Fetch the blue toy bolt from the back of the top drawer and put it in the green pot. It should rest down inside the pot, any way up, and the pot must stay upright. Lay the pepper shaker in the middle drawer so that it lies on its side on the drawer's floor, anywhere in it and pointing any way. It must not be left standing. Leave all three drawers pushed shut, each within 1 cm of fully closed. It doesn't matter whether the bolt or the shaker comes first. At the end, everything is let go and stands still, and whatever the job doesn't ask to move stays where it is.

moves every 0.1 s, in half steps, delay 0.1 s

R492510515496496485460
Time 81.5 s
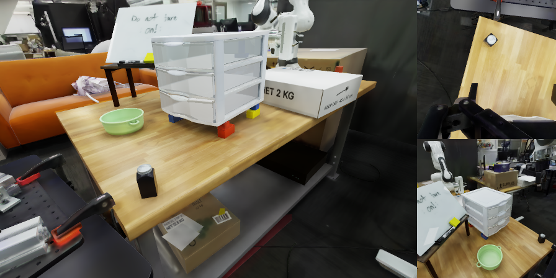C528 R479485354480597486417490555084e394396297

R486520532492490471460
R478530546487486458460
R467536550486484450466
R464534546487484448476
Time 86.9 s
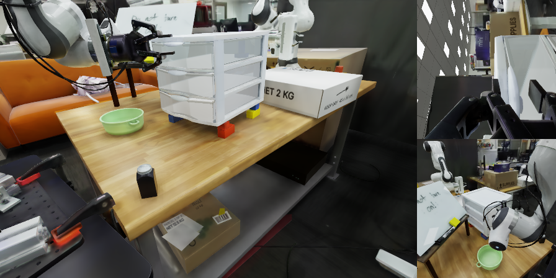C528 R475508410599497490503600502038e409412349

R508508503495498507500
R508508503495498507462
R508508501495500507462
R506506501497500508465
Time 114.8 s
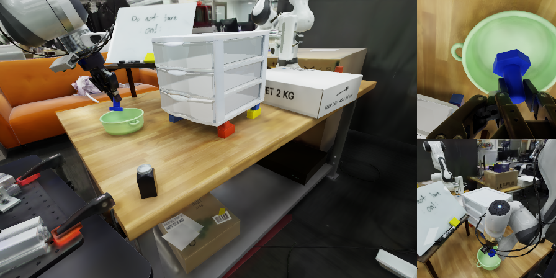C528 R416554429528595512420516557023e397408345

R501588520
R505584523503500506490
R503568523503500506490
R501552522503498504490
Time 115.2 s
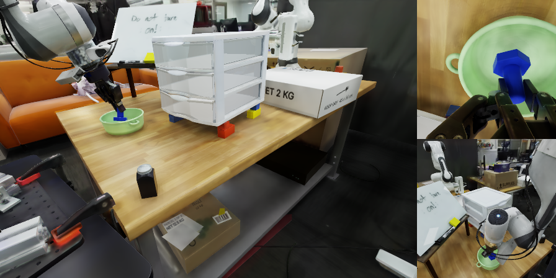C528 R417565430528595511420517558023e397413352

R497534520505498505490
R494522517505498505490
R492516513505498505523
R493512511503498504523
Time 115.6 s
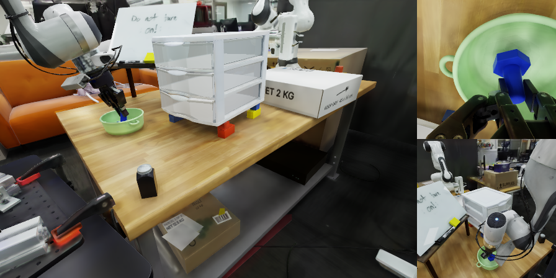C528 R418567431528595512420516557023e398415355

R483476504503498504523
R474440497504498502516
R480416485499496496500
R488404468494494487492
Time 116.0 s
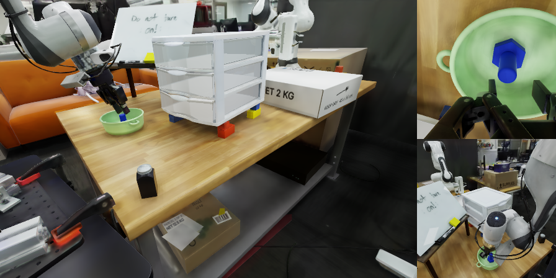C528 R417563433528595514419516557046e397413352

R511414449487492476492
R528430439482488467494
R543448435479484459500
R557458437478484455500
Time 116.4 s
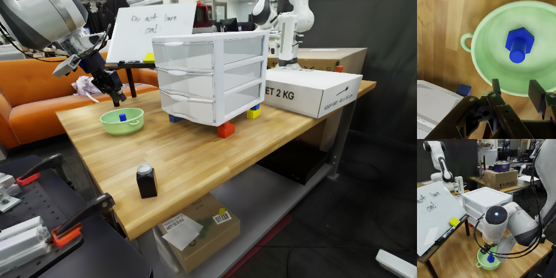C528 R420552429542590510420532552037e395408345

R560464439478484453500
R562466441480486451500
R562466443480484451500
R562466445480484451500
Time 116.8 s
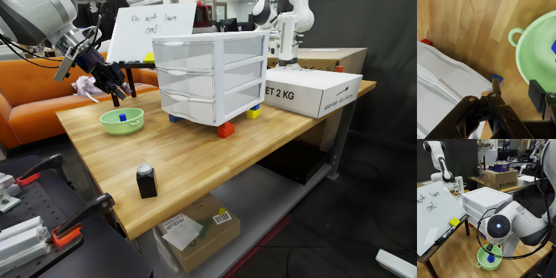C528 R430547422564577505428556541037e392406343

R562466445480484451500
R561466447480484451500
R561468449480484451500
R561470451478484453500
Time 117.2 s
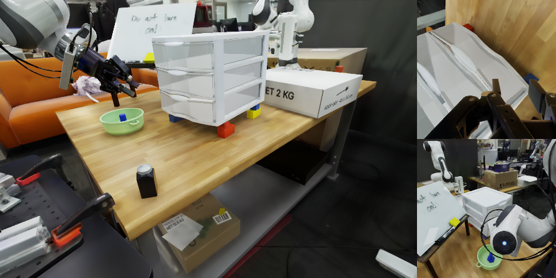C528 R441540417581558505443577530037e390407343

R562476454478484453500
R564478458478486451500
R566480460478484451500
R565482464478484451500
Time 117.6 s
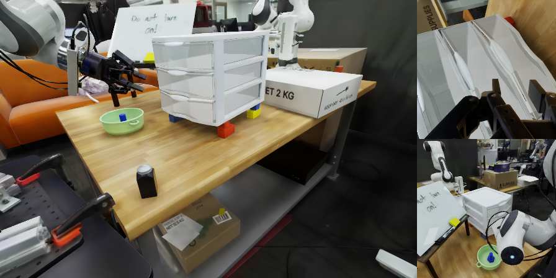C528 R451534412593536508463591518037e389408345

R567484466476484451500
R567484466476484451500
R568488473478486455500
R561492478481488461500
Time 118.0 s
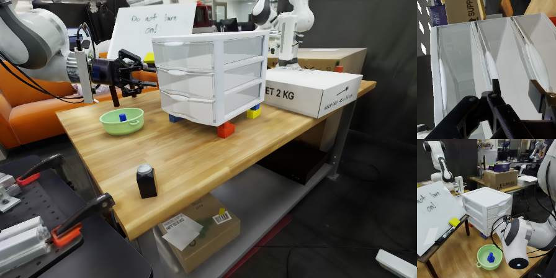C528 R462530410598513513486599507037e387412351

R548498484484492470500
R539502491488494480500
R530506500491496489500
R528508506495498495500
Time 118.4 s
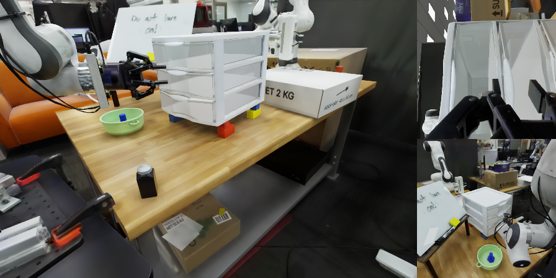C528 R469528409599501517498600502037e387415355

R526508505
R524512503
R522516501494502499500
R522518499494502501500
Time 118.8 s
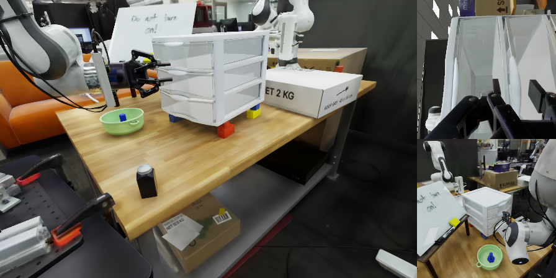C528 R471527411598499518500600503037e387416357

R524520499494502501500
R523522497494502501500
R519522492494504503500
R513524490494504503500
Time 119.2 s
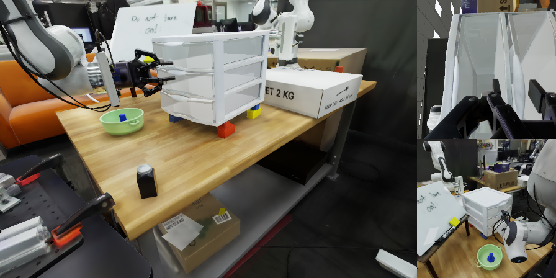C528 R473526412598498518502600503037e388417357

R511524489494504503500
R509522489494502503500
R509522489493502505500
R507520491493502505500
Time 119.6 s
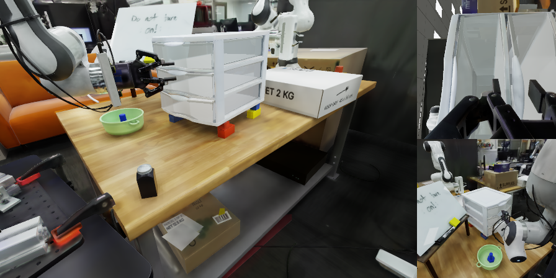C528 R474527412598498518502600502037e388418358

R503516494496502503500
R500510498
R496506501
R496502503
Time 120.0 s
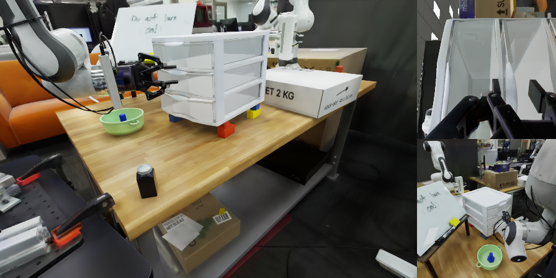C528 R475529411599499517501600501037e389418359

hold
hold
hold
hold
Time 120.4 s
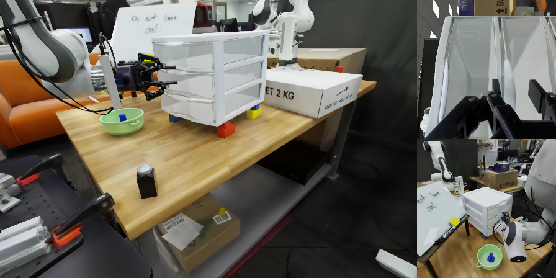C528 R475529411599499517500600500037e389418359

hold
R504500501
R508500503
R506500503500500502463
R506500503500500502463
R502500502500500500465
R502498502500500500475
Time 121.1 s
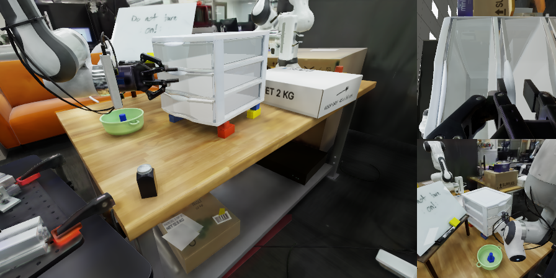C528 R475529412599500516500600500016e389418359

R500500502500500500485
R500506502498498502491
R500506502498498502491
R500506502498498502491
R500506502
R500506502
R500506502
R500506502
R484506482
R468506464
R449506441
R430506420
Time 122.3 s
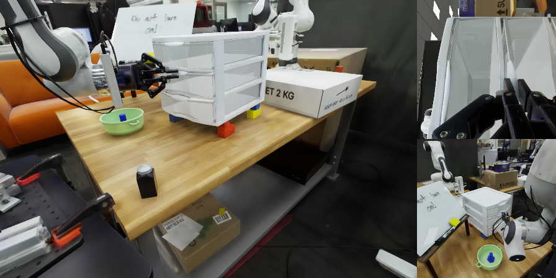C528 R475529411599499517501600500010e389418358

R430506420
R423506411
R419506407
R428506418
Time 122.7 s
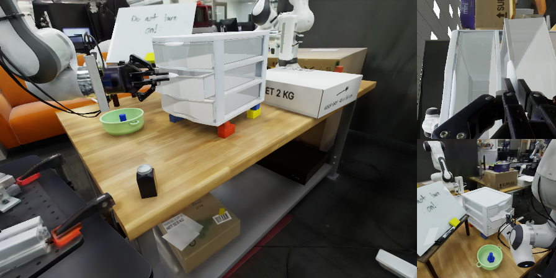C528 R467529402599499517501600499010e387415355

R428506416
R432506421
R433504425
R445504438
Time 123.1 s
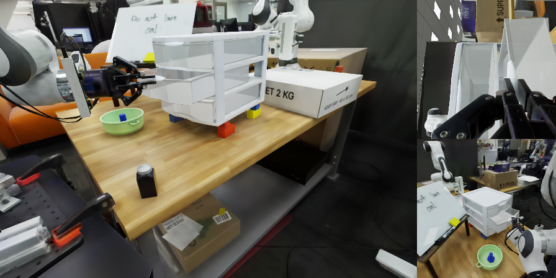C528 R460529393599499517501600499010e385413352

R451504445
R456504450
R458504454
R459504456
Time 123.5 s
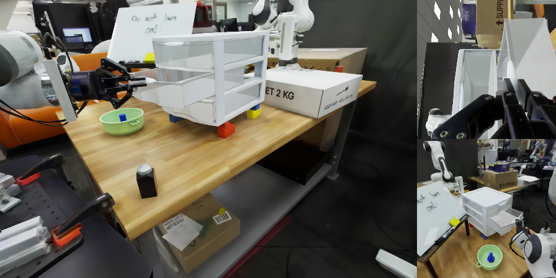C528 R456529388599499517501600499010e383412351

R463504459
R466504463
R468504466
R468504466
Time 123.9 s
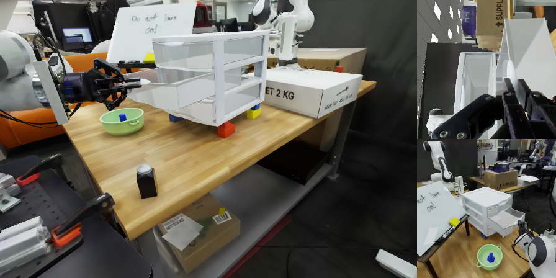C528 R454529386599499517501600499010e382412350

R468504466
R472504470
R475504475
R479504477
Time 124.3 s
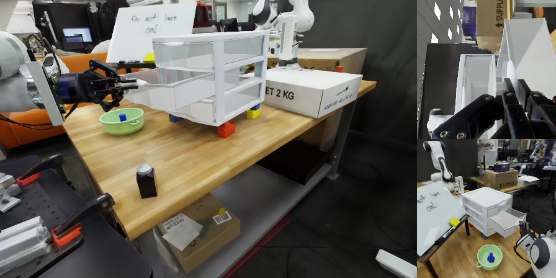C528 R452529384599499517501600499010e382411349

R479504479
R480504479
R480504479
R480504479
R480504479
R480504479
R480504479
R480504479
R480504479
R480504479
R479504479504500502528
R479504479504500502528
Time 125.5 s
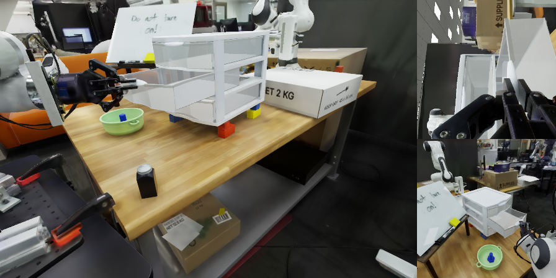C528 R452529384599499517501600499010e381411349

R468508464505506507540
R464500447507514507540
R478498437510526513540
R494496435512534520534
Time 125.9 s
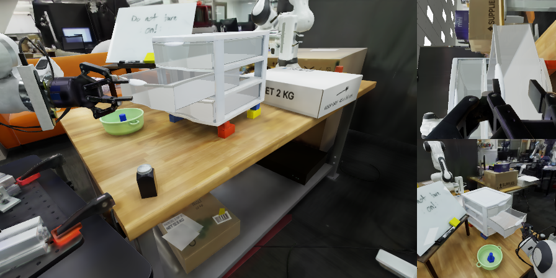C528 R448533379599506512495600498046e381411348

R509494433515540526525
R519492432514546530516
R526492427512548532507
R528492425512550532500
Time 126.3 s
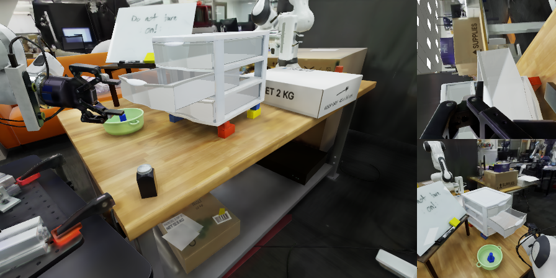C528 R448536372598520494481598506072e384407343

R526494423510550532500
R522496422510548532500
R520498422510548534500
R518500422510548534500
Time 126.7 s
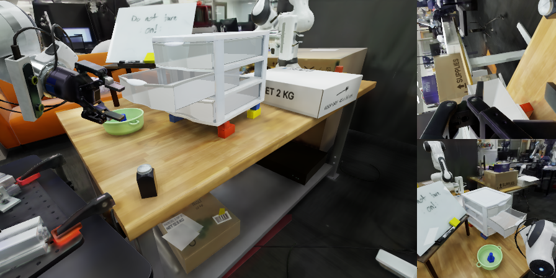C528 R450538363590536475467593517072e390403335

R518500422510548534500
R516500421510548534500
R514502421510548534500
R512504419510548534500
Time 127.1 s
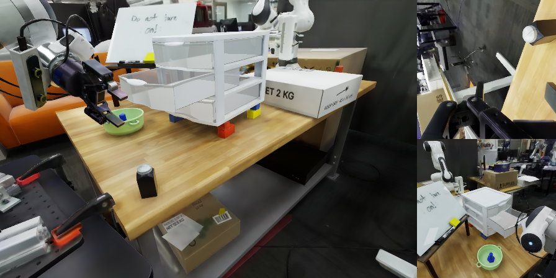C528 R453540355575551459457586529072e396400327

R510506421508548533500
R508508420508548535500
R510510425508548535500
R509510429510548536500
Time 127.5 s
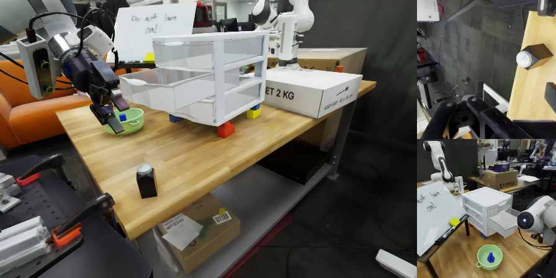C528 R455543346555564447451576542072e400398321

R510512437509546537500
R513512445509546537500
R516512454509544537500
R521514460509542537500
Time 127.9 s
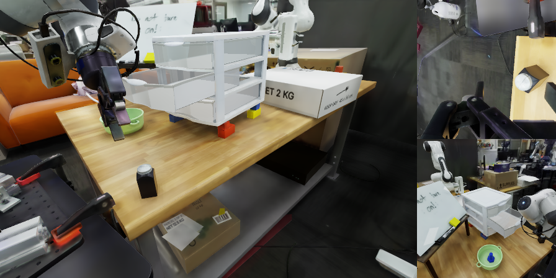C528 R457546339530576442448564557072e404398317

R524516469509540539500
R526520473507540539500
R531524480505538541500
R534528484505538541500
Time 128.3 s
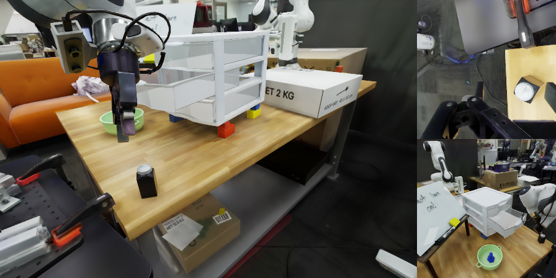C528 R459548336503583445448549570072e408399318

R539532491505536543500
R541534493505534543500
R543534495505532543500
R539532497502532547500
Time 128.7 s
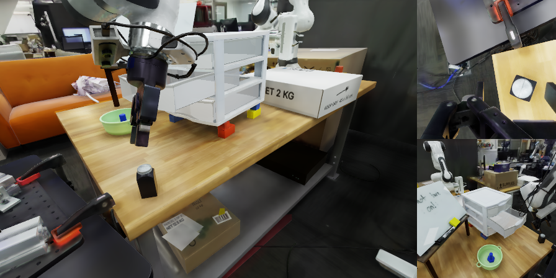C528 R465552337478585453452533582072e414403328

R536528503502532549500
R533528508504534551500
R532530514504534551500
R530530516505534551500
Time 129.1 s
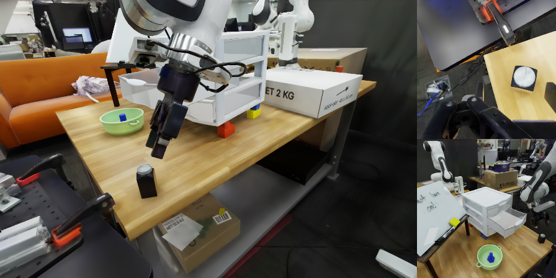C528 R471556337454580462460519590072e425412337

R528530518506532549500
R524526519506528545500
R520522519505524539500
R510512517502518531500
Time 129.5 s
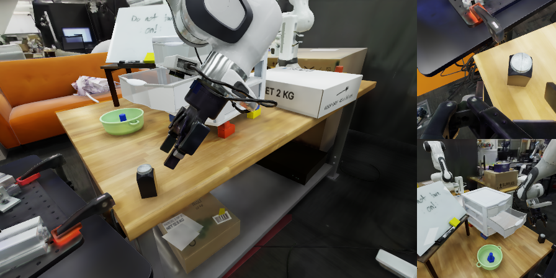C528 R476560338436571473469508595072e438422342

R506506517503516527500
R502502518503516527500
R502500518503518527500
R504502517503518527500
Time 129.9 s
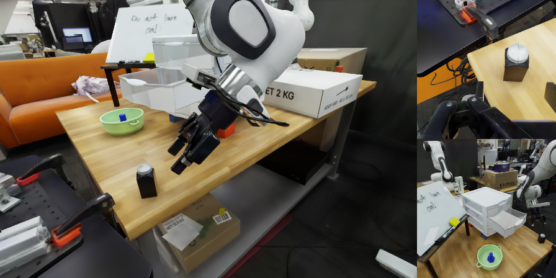C528 R478562340428566478474504596072e445430343

R506502515503518527500
R502500512501514522500
R498498512502510518500
R493494511500508514500
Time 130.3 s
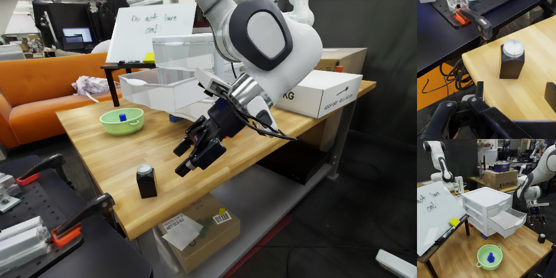C528 R480564340423561483479501598072e449434343

R488490513498506512500
R487486510499506510500
R487486510499506510500
R489488507499506508500
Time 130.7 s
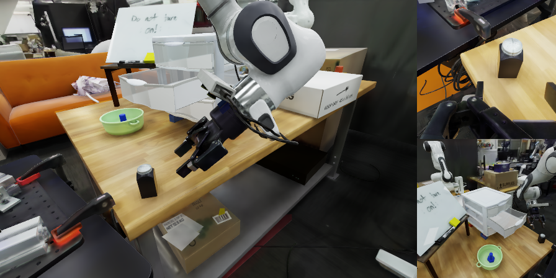C528 R479563341421560484479500598072e450436343

R494494503497504506500
R496498499
hold
hold
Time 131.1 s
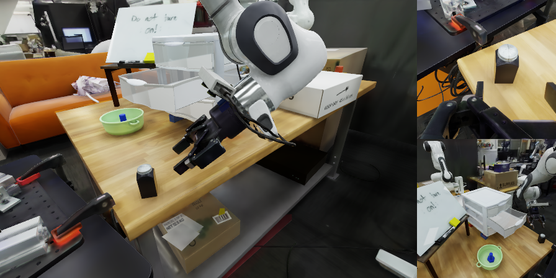C528 R478563341419557485481499598072e451437343

hold
hold
hold
hold
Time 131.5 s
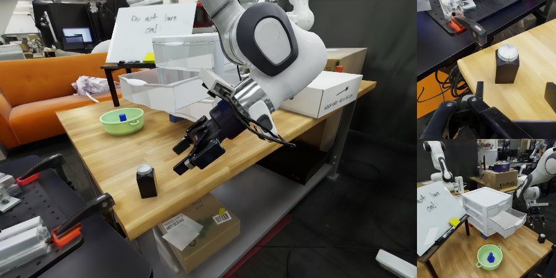C528 R478563341419557485481500598072e451437343

hold
R480512497
R461524493502502500500
R443536491
R437542488
R447538489
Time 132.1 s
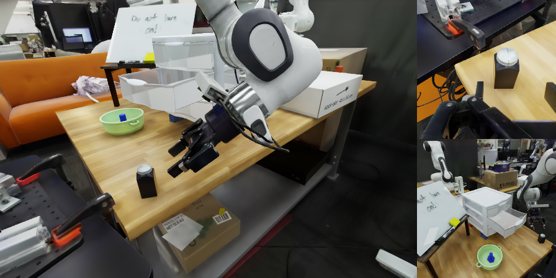C528 R473565341418555486483500599072e451437343

R453534490
R461530491501498494500
R465526491503498492500
R469524492503496492500
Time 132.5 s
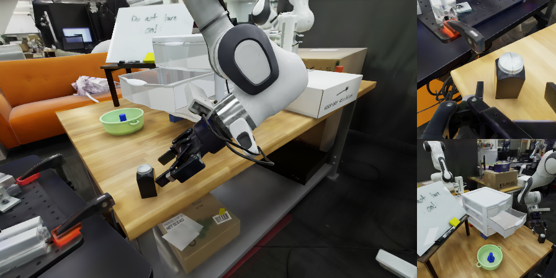C528 R468569340417555486484501599072e450437344

R471520492503496492500
R476514495503496494500
R478514495505496495500
R478514495505496495500
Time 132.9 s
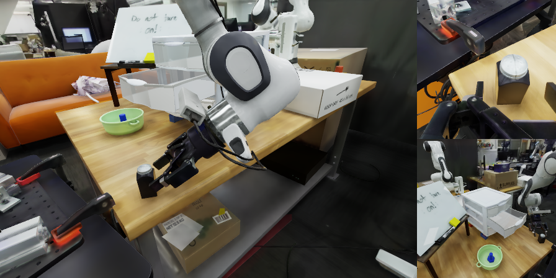C528 R465571339417555486484501599072e450437344

R479516493505496493500
R481514493505496493500
R483512494505496493500
R486508496505496495500
